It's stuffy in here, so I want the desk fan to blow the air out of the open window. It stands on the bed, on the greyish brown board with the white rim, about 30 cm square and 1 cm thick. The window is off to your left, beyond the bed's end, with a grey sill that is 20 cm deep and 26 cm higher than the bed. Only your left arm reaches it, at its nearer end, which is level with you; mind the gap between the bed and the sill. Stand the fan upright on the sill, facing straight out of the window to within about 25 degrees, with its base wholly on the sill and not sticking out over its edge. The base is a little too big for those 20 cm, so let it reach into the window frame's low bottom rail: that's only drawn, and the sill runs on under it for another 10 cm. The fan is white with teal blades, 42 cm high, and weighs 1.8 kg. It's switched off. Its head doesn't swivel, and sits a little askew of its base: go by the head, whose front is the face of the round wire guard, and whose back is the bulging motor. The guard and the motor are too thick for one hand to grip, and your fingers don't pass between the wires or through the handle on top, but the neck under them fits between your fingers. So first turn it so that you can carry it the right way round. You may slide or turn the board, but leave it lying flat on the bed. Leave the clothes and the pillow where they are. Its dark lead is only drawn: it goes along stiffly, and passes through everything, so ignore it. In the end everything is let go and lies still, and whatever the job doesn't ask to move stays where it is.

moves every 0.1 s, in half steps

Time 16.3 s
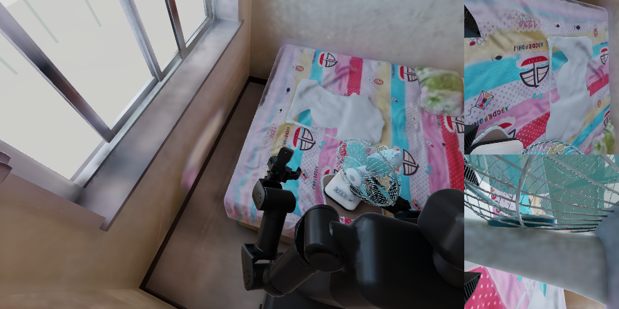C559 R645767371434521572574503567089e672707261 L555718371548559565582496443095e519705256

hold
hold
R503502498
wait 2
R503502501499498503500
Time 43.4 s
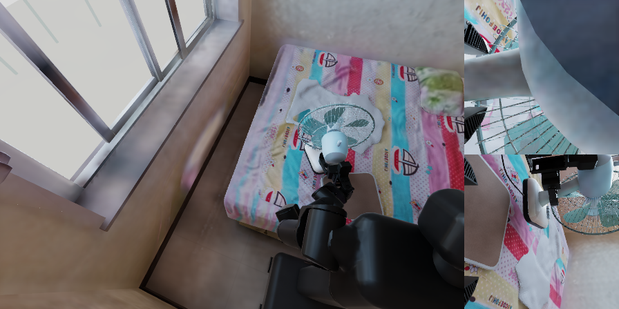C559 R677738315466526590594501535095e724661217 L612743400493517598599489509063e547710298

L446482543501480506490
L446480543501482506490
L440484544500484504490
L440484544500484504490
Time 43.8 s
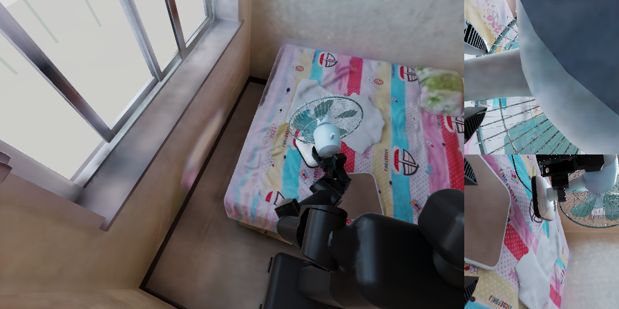C559 R677738315466526590594501535095e724661217 L601738408481517597597489521063e546708302

L437482543500484504490
L440480544500486507490
L436482541500486507490
L438478540500488504490
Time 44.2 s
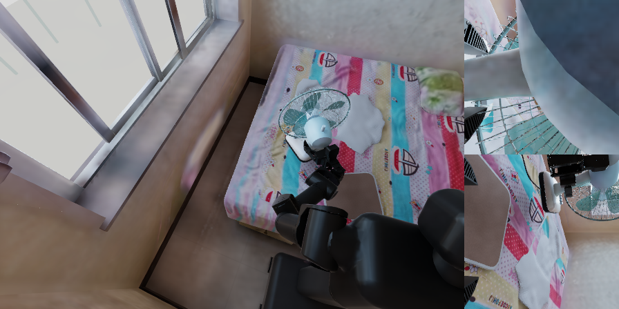C559 R677738315466526590594501535095e724661217 L590734416471517594594490531063e544706305

L438476540500488504490
L437478539500488504490
L435476540500490504490
L434476538500490507490
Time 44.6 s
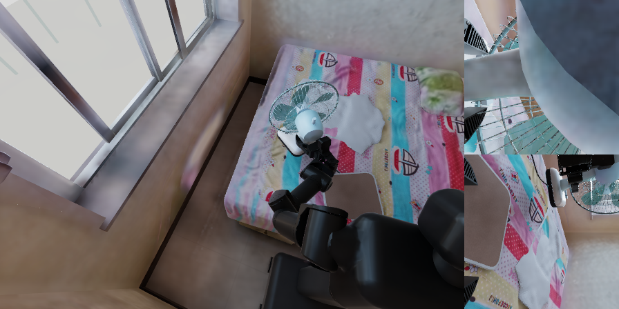C559 R677738315466526590594501535095e724661217 L578730423463517591592490539063e541705309

L434476538500490507490
L433476536500490504490
L429474534500492504490
L431474533499492505490
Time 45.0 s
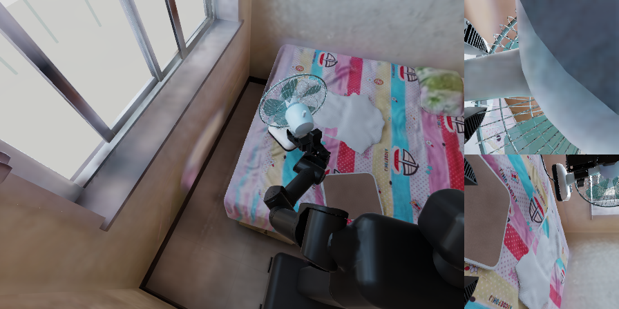C559 R677738315466526590594501535095e724661217 L566726429458517589589490544063e537703311

L430474531499492505490
L429472529500492504490e479494503
L427472526501492506490e479496500
L424476521500492504490
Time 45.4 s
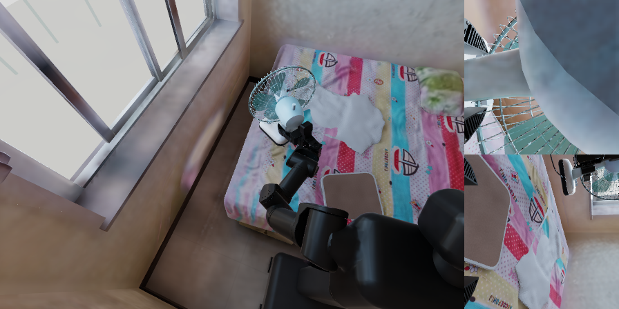C559 R677738315466526590594501535095e724661217 L554720435453517587586489549063e533701313

L423480519499494505490
L424478516499492505490
L422476513499492505490
L423476510499494505490
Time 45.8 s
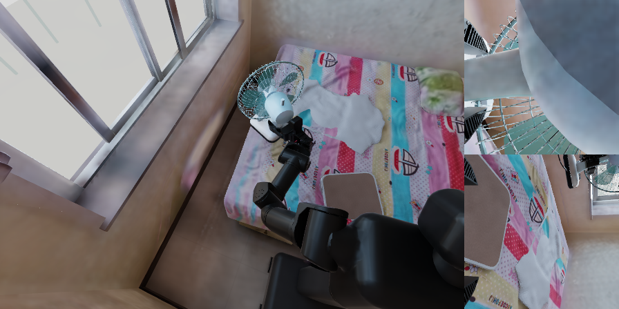C559 R677738315466526590594501535095e724661217 L541716438449517584584489553063e527699313

L422476508499494505490
L421476504499492505490e469494490
L421474499499492505490e470496487
L420476497499492505490
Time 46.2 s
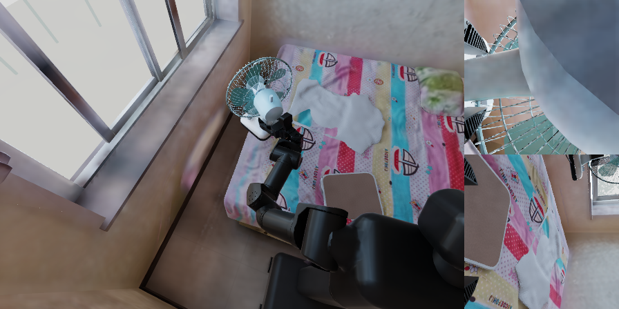C559 R677738315466526590594501535095e724661217 L528712438445518582582489557063e521698312

L418474494499494505490
L418474490499494505490
L421476488499492505490
L421476483499492505490
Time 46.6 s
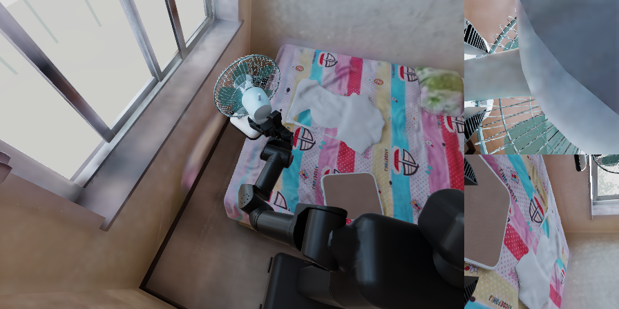C559 R677738315466526590594501535095e724661217 L514707436442518579579489560063e514696309

L420476481499492505490
L420476481497492506490e466492478
L423474478497492506490e467492475
L422474473499492505490
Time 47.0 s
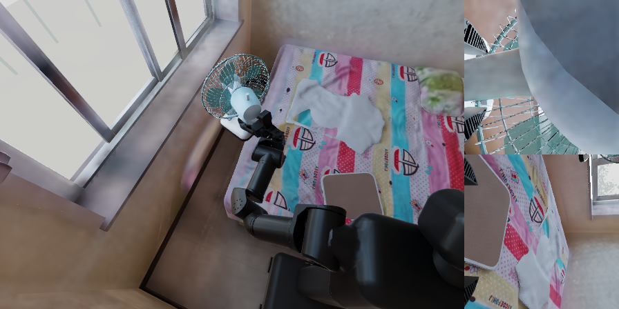C559 R677738315466526590594501535095e724661217 L503704432439518577576490564063e509694306

L422476473500492507490
L421476471500492507490
L422474469499492505490
L423472470499492505490
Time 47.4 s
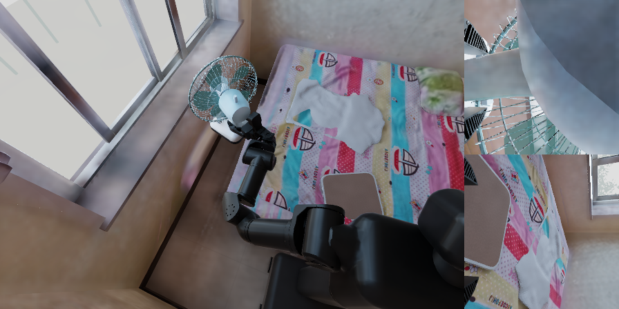C559 R677738315466526590594501535095e724661217 L488701426434519573573490568063e501691300

L425470469500492504490
L425474467499492505490
L427474466500492507490
L427472466500492507490e477490467
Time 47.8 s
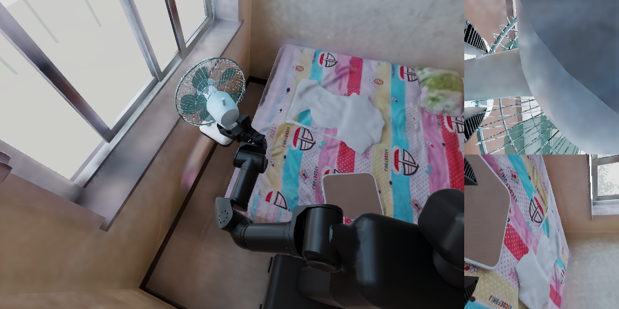C559 R677738315466526590594501535095e724661217 L476697419431518570569490571063e495688294

L426474464499492505490e480492465
L426476464499492505490
L428478463499492505490
L431478464499494505490
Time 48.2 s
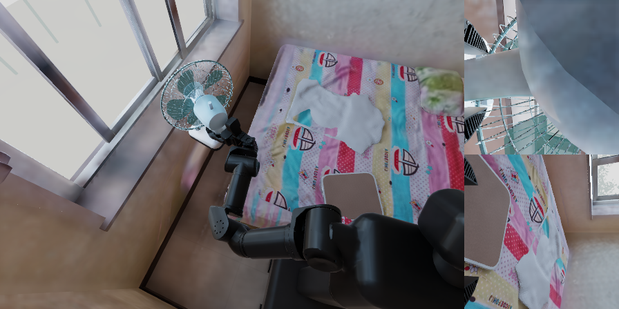C559 R677738315466526590594501535095e724661217 L463695412427518566566489575063e492687287

L433476464499494505490
L431474464499492505490
L430476462497492506490
L431480461497492506490
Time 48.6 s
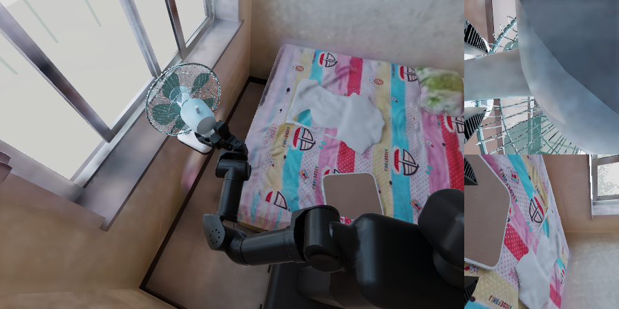C559 R677738315466526590594501535095e724661217 L451692404424518563562490578063e489685281

L434480462499492505490e496498472
L432480463498492504490e497500474
L432478463498490504490
L431476461499490505490
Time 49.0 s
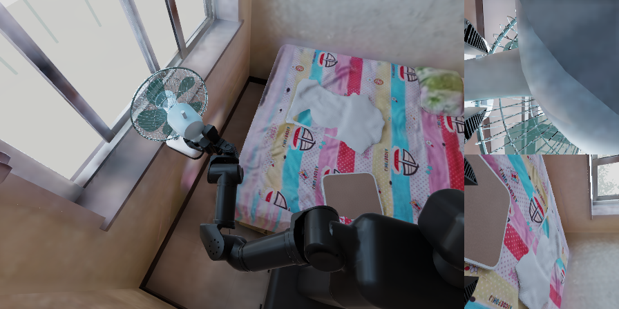C559 R677738315466526590594501535095e724661217 L439690397421518558557490581063e489685275

L431482461499492505490
L430488462496492505490
L428488463496490505490
L428486463498490504490
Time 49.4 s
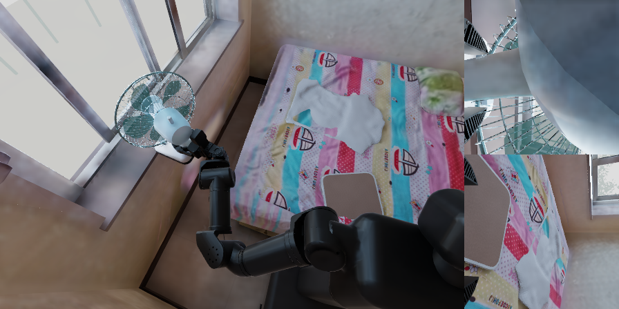C559 R677738315466526590594501535095e724661217 L427689389417517554553490584063e488684271

L430486462498490504490
L428486463498490504490
L427488466497490502490
L428488467497490502490e497496502
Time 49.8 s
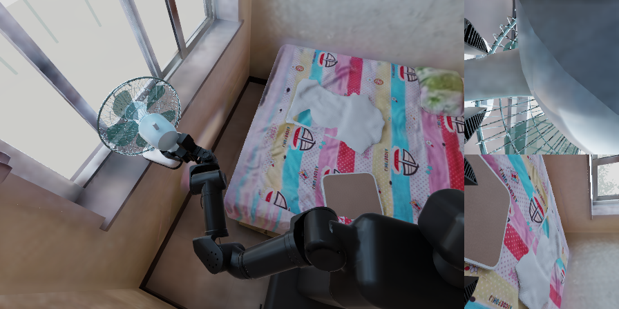C559 R677738315466526590594501535095e724661217 L415688382414518548547490588063e488683269

L426488468498490504490e497496506
L423486470498488504490
L426486471498488504490
L426484476498490504490
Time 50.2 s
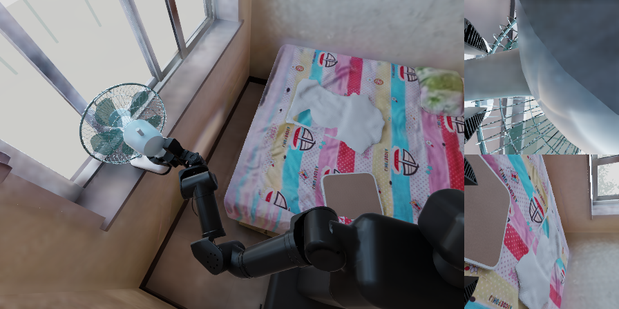C559 R677738315466526590594501535095e724661217 L401689376411519542541491591063e487683270

L425484481499490505490
L424482479500490504490
L424484484499490503490
L421484488499488503490
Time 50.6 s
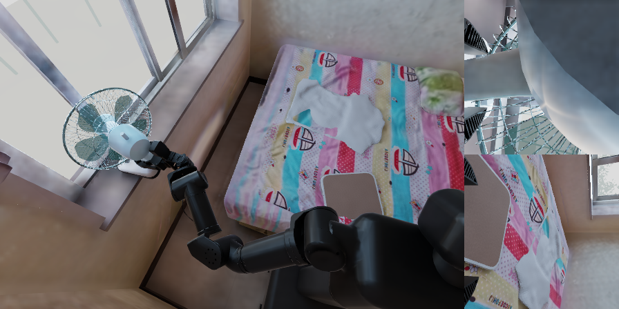C559 R677738315466526590594501535095e724661217 L387690372408519535534491594063e486681275

L424484488500488504490e491484544
L428486491499490505490
L437490495499492503490
L445486497498492504490
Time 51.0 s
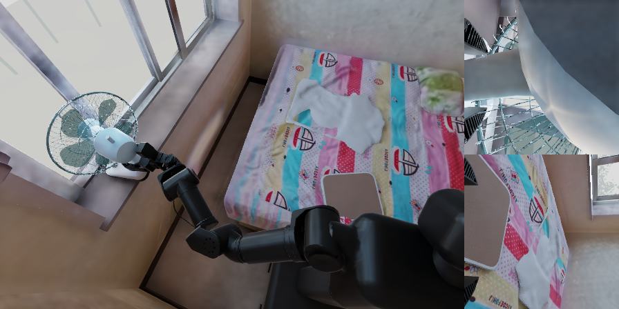C559 R677738315466526590594501535095e724661217 L375692369406518529527491596063e484678282

L462482501498496504490
L468480505498498504490
L470480504500496504490
L471478503
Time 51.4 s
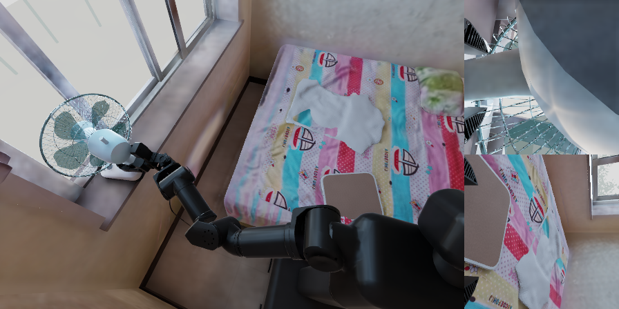C559 R677738315466526590594501535095e724661217 L369693368405518526525490596063e484676287

L476478502
L479476503498498504490
L483476503
L484476505
